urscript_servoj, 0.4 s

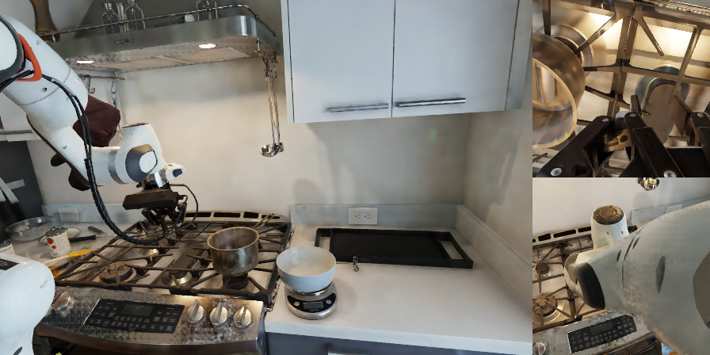R joints 28 -6 -3 -142 -3 150 -9, 474 222 213, 20 7 -98, -58 81 -6, 35. Camera -12 -566 587, 75 61 -25, 61 -79 -8
servoj([0.4850, -0.0990, -0.0444, -2.4715, -0.0490, 2.6123, -0.1502])
rq_move(155)

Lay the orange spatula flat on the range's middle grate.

servoj([0.5291, -0.1064, 0.0581, -2.5024, -0.1117, 2.6925, 0.1377])
